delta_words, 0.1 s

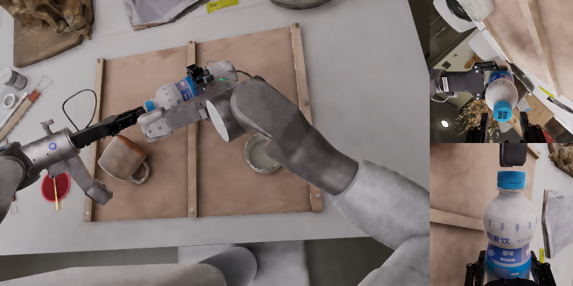R -190 588 278, -48 73 48, -19 -62 76, 60. L -303 550 216, 84 31 45, -51 74 43, 46. Camera 706, -24 94 24, 97 25 0

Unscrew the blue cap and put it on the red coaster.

R right 0 tipaway 0 close 41 L right 15 down 4 away 7 tipaway 0 open 1
